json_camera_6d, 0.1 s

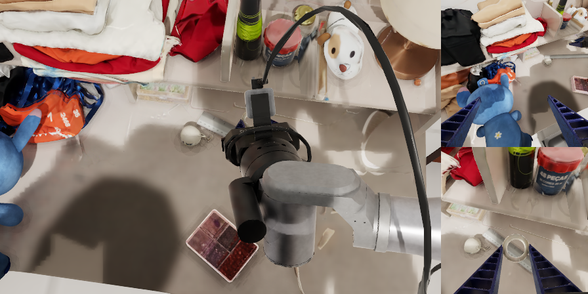R 59 -46 812, -11 -50 86, 99 -14 5, 40. L -401 33 559, 40 -48 78, 87 45 -17, 103. Camera 882, 0 -33 -94
{"right": {"position": [0.059, -0.046, 0.812], "rotation": [-0.099, -0.852, -0.513, 0.989, -0.143, 0.047], "gripper": 0.040}, "left": {"position": [-0.401, 0.033, 0.559], "rotation": [0.269, -0.753, -0.601, 0.875, 0.452, -0.174], "gripper": 0.103}}

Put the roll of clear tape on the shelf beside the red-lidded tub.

{"right": {"position": [0.077, -0.062, 0.788], "rotation": [-0.044, -0.854, -0.518, 0.997, -0.069, 0.029], "gripper": 0.029}, "left": {"position": [-0.401, 0.033, 0.559], "rotation": [0.269, -0.753, -0.601, 0.875, 0.452, -0.174], "gripper": 0.103}}
